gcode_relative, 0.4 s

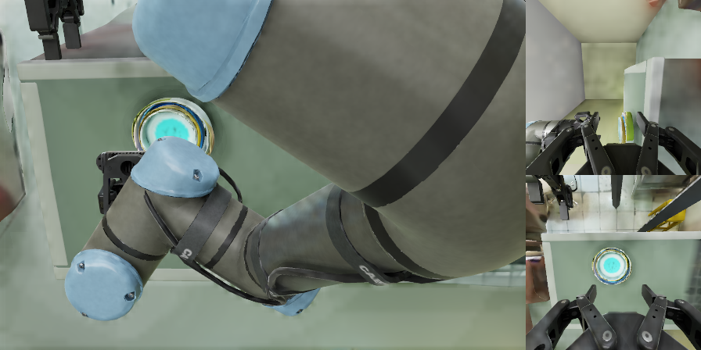R -601 -265 3, 0 0 -100, 71 -71 0, 87. L -592 -38 -63, -71 -70 0, 0 0 -100, 74. Camera -188 -180 852, -34 -20 -92, 67 -74 -9

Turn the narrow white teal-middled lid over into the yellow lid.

T1 G91 G1 X-3.4 Y0.0 Z4.0 A0.0 B0.0 C0.0 S87.2
